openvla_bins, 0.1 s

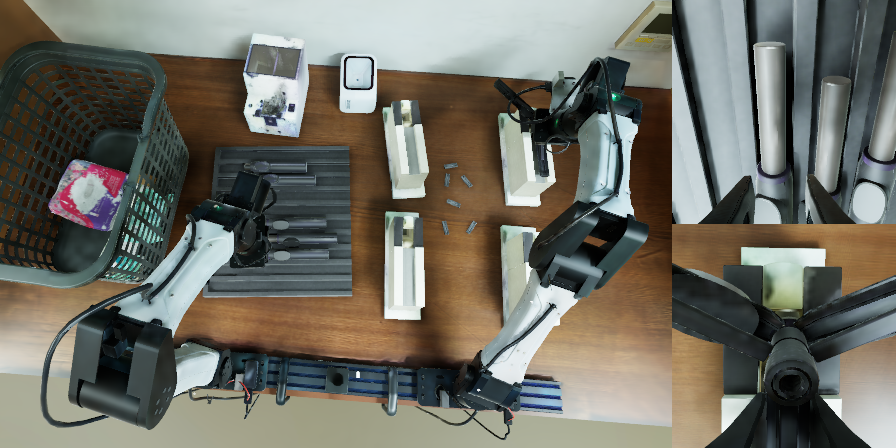R 446 -201 883, 3 -10 99, 100 4 -3, 20. L -165 53 852, 2 21 98, -2 -98 21, 24. Camera 897, 1 -30 -95

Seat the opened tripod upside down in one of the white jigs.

127 128 127 128 127 128 83 128 128 128 128 128 128 61
